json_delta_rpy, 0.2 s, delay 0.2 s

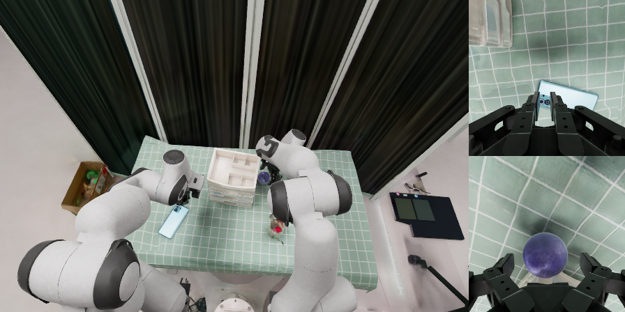R 578 -134 52, -10 31 -95, -89 -45 -5, 85. L 371 218 163, 0 1 -100, -99 12 0, 15. Camera -89 -6 1210, 56 3 -83, 8 -100 2

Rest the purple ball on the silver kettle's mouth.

{"right": {"position": {"x": -0.2, "y": 0.1, "z": -0.4}, "grip": 1.00}}
